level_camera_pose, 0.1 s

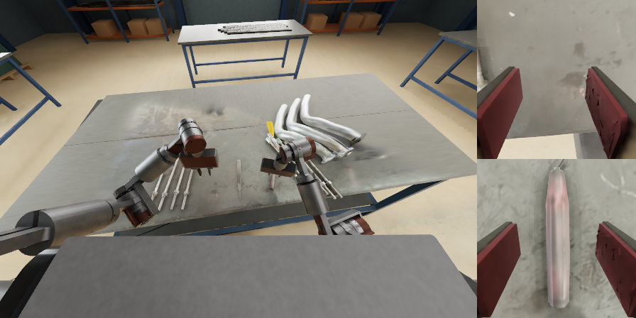R 178 703 415, 7 95 29, 97 0 -24, 47. L -176 643 390, 0 100 1, 100 0 4, 40. Base. Head 0 54. Camera 766, -1 81 59, 100 2 0
R545676354507595529597500476047 L456661348500600501600500504040 B500500500 E500500

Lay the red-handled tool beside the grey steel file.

R545681355507595529597500476046
